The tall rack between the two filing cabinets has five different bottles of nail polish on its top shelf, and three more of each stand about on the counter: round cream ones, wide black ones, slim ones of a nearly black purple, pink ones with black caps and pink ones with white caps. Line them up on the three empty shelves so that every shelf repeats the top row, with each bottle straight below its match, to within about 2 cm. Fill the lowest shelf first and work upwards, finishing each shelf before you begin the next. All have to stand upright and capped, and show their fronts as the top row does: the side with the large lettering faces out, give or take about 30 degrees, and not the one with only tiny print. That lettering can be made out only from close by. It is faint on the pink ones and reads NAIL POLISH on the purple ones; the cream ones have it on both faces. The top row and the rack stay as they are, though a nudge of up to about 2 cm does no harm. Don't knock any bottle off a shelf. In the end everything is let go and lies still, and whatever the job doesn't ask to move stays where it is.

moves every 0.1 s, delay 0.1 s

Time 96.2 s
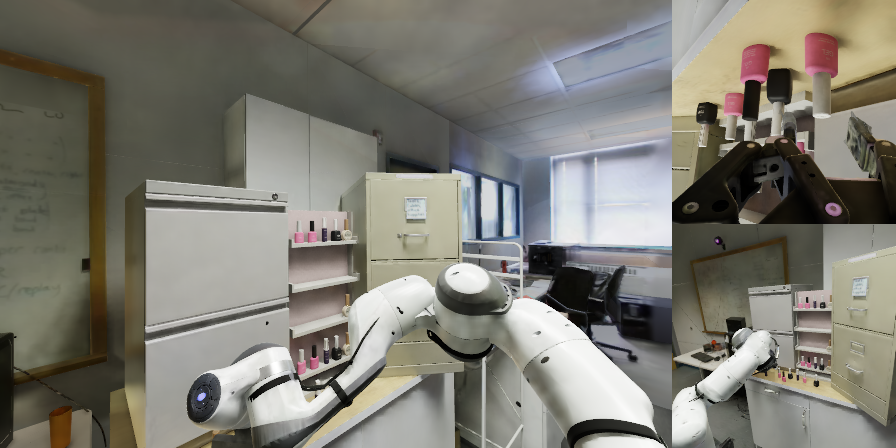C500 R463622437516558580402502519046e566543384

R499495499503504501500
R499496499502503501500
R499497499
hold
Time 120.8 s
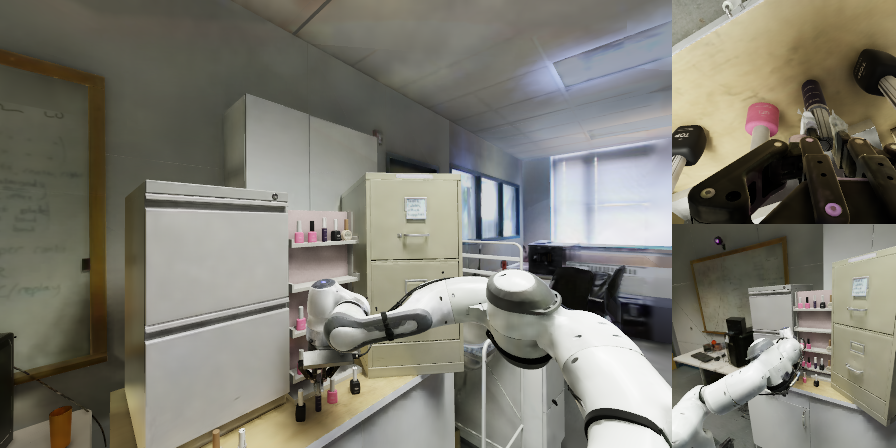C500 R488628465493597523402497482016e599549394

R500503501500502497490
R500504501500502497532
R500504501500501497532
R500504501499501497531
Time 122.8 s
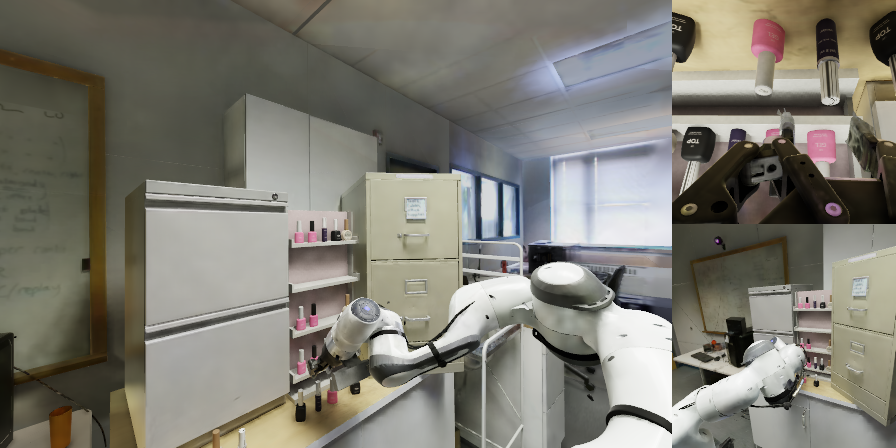C500 R489617468461571559418502443048e621546388

R498502485511493513500
R494500488506496509500
R492495490502497507500
R493491491501498506500
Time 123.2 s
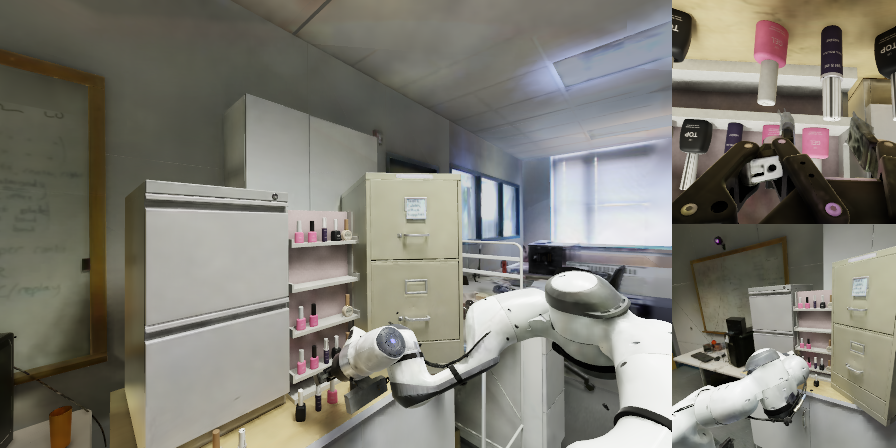C500 R491620466451559565421503438048e628550387

R495489493500498505500
R496489494500498504500
R496489493500498504500
R498490495500499503500
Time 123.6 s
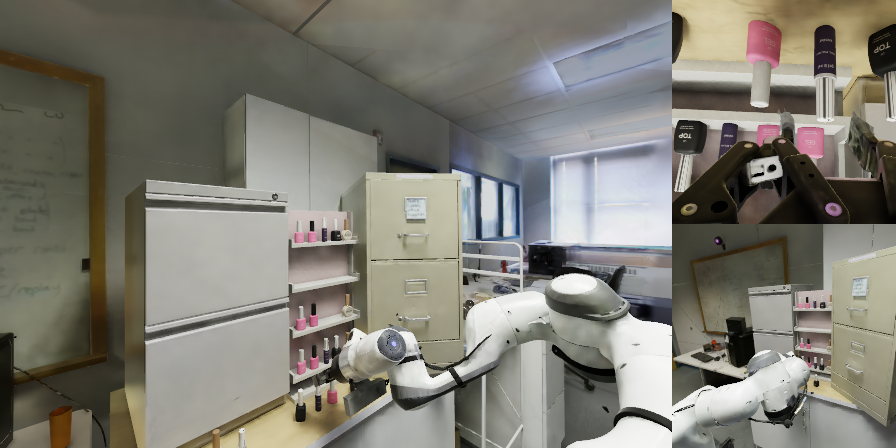C500 R490620465450558564422502438048e629551388

R500492496
R502496497
R502499498
hold
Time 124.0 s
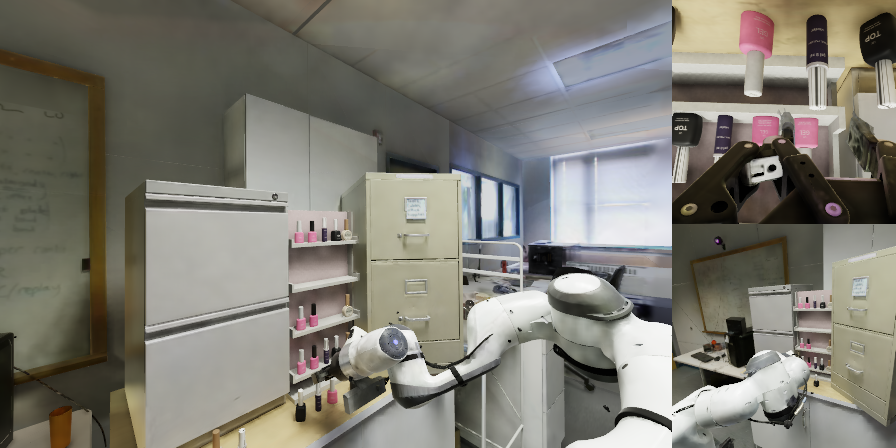C500 R489617464448556564422500437048e629551387

hold
hold
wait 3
R497510503501497500500
R495521506501494500500
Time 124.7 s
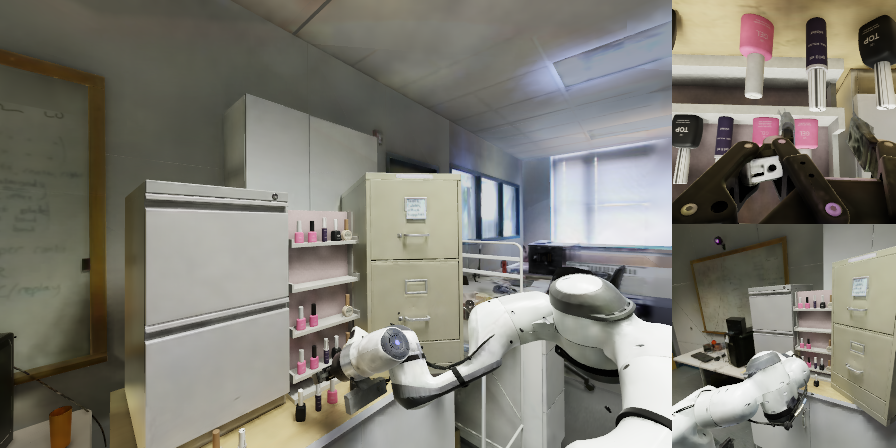C500 R489617464448556564422500437048e630552387

R493530508500493500500
R491536511499494500500
R489528510500495499500
R488518508500496499500
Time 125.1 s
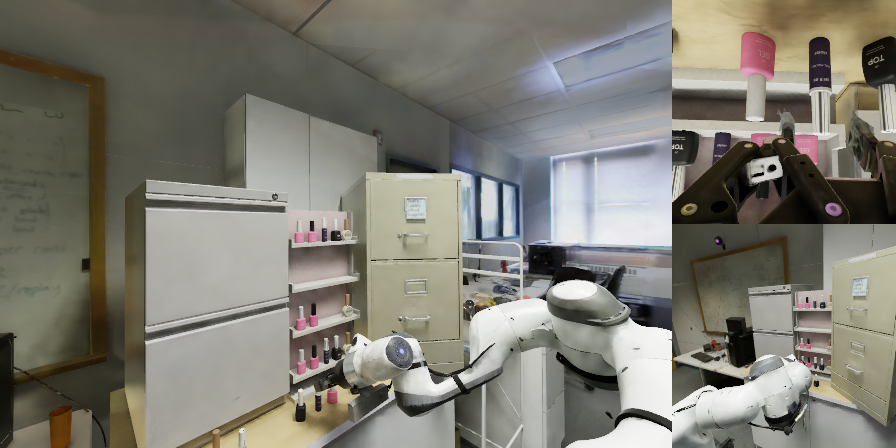C500 R490624464445556562425499434048e630555389

R489509505501497499500
R492504505501497499500
R494504505501497498460
R496504505501498498460
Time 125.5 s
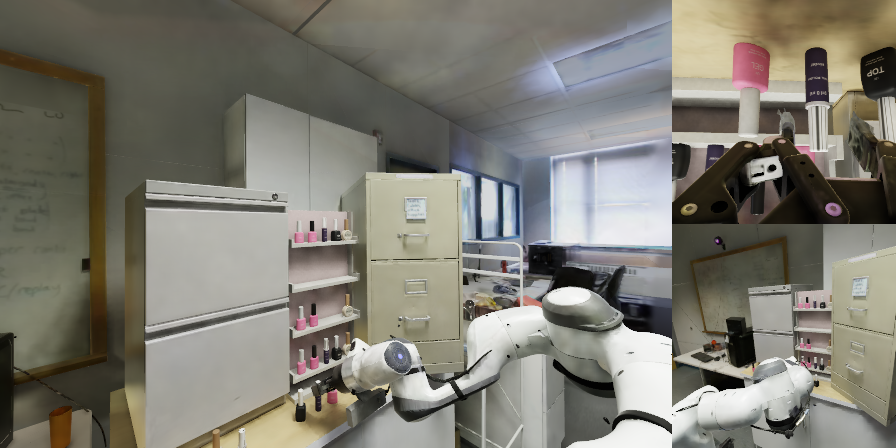C500 R488627465443556561426498433046e629559390

R496504504501498498460
R497504502500499499466
R498503501500499500475
R500502500499500500484
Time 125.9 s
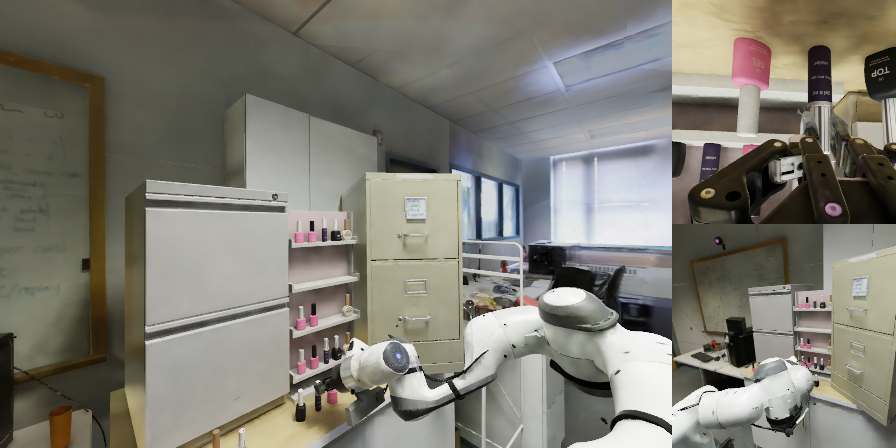C500 R487627466443556561427500431016e628559391

R500491500499500500484
R500479501499500500484
R496457507
R494436513
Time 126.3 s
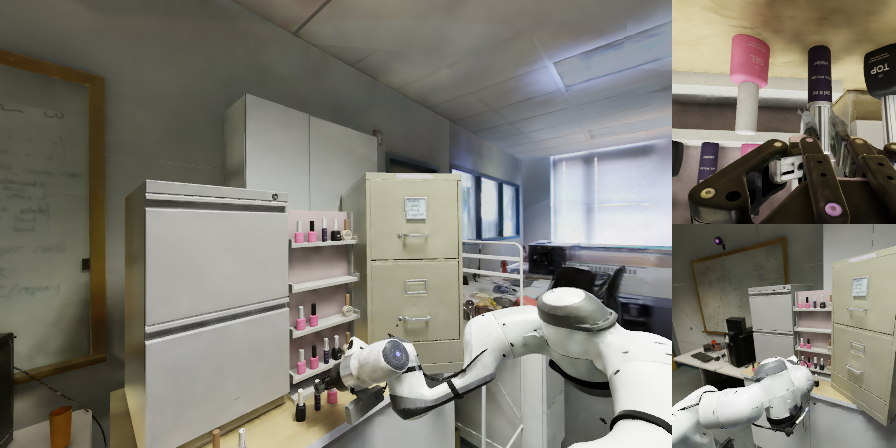C500 R486626467442556559428499431016e627558391

R499418520501502499490
R506410524502503498490
R517409527502504497490
R527412528502505497490
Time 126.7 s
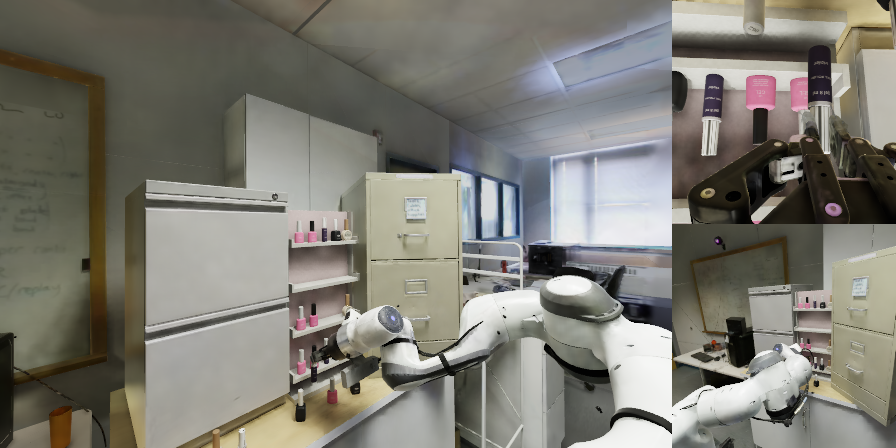C500 R484604473441556559428497431016e626551389

R534420529502505497490
R537428529502505497490
R533441528501504497490
R529450527500504497490
